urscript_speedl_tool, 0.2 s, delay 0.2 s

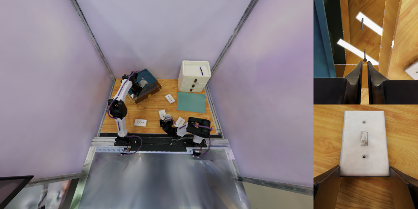R 73 929 369, -25 33 91, 96 -1 27, 69. L -184 787 567, 27 94 19, 60 -1 -80, 5. Camera 954, 0 86 50, 100 0 0

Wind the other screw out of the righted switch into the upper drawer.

speedl(in_tool([0.000, 0.000, 0.000, 0.00, 0.00, 0.00]), a=5) # right
rq_move(88) # right
speedl(in_tool([-0.012, 0.002, 0.029, 0.00, 0.01, 0.01]), a=5) # left
rq_move(255) # left
